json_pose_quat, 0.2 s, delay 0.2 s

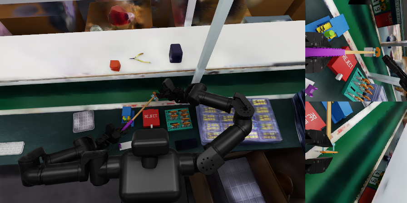R 521 -81 198, 48 54 -70, 74 -67 -1, 27. L 309 149 132, 63 -55 -55, -67 -75 -1, 20. Camera -108 -19 1274, 47 -1 -89, -6 -100 -2
{"right": {"position": [0.521, -0.081, 0.198], "rotation": [0.161, -0.841, -0.374, -0.355], "gripper": 0.027}, "left": {"position": [0.309, 0.149, 0.132], "rotation": [0.164, 0.822, -0.316, 0.444], "gripper": 0.020}}

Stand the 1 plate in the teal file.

{"right": {"position": [0.539, -0.061, 0.174], "rotation": [0.163, -0.839, -0.378, -0.357], "gripper": 0.020}, "left": {"rotation": [0.165, 0.822, -0.316, 0.444], "gripper": 0.000}}
